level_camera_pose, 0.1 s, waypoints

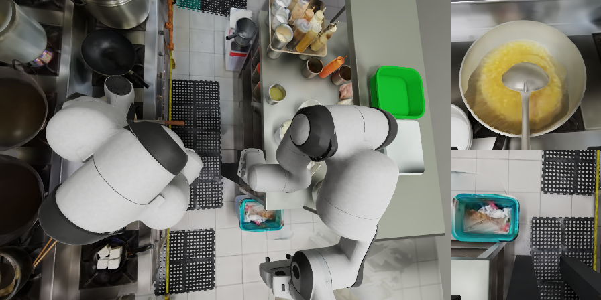R 318 650 -378, -1 100 1, -100 -1 -4, 78. L -361 787 253, -38 93 2, 5 0 100, 78. Camera 1045, 15 98 9, 99 -15 0
R579663155499600501400499496078 L410697313462593502505500600078

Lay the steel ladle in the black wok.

L409697313462593502505500600078
